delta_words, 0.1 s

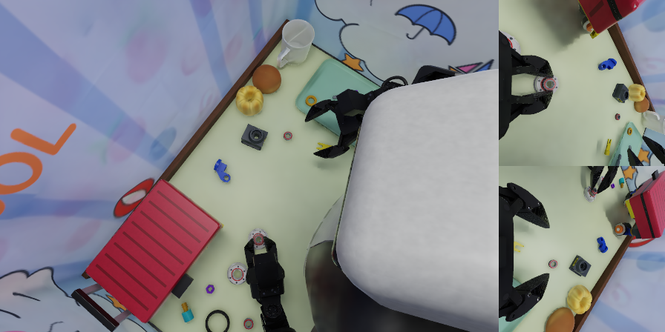R 165 772 241, -64 76 -13, -21 0 98, 92. L 27 829 -42, -10 77 64, 99 0 15, 27. Camera 871, 0 98 21, 100 0 0

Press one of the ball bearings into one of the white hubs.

L down 2 tipaway 0 close 15
